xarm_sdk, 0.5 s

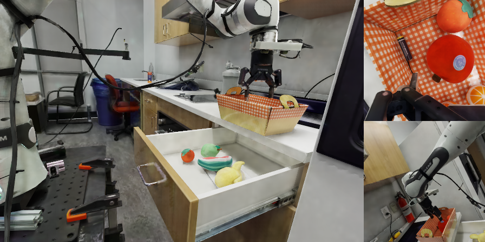R 729 28 304, -5 -17 -98, -95 30 0, 89. Camera 220 -471 388, 37 89 -27, 93 -37 5
arm.set_servo_cartesian([728.9, 27.9, 304.0, -179.7, -10.1, -107.5])
arm.set_gripper_position(850)

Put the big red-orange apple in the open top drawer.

arm.set_servo_cartesian([716.2, 25.0, 267.2, -180.1, -9.8, -105.8])
